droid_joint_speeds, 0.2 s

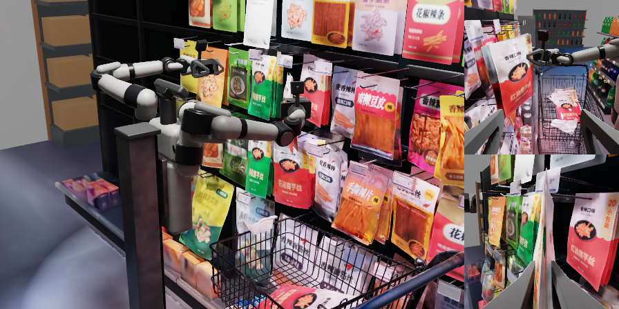R joints -80 119 -78 -123 106 -23 -68, 368 -272 1319, 52 82 23, 84 -54 4, 14. L joints -102 101 -75 -124 104 5 -74, 308 105 1367, 1 -100 3, -100 -1 1, 69. Torso joints 599. Base. Camera -877 -1588 1768, 56 75 -34, 80 -60 0

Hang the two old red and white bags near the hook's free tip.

[0.00, 0.01, 0.02, 0.05, 0.01, 0.00, 0.00, 1.00, -0.13, 0.07, 0.21, 0.17, -0.14, 0.41, -0.13, 0.22, 0.000, 0.000, 0.000, 0.00]
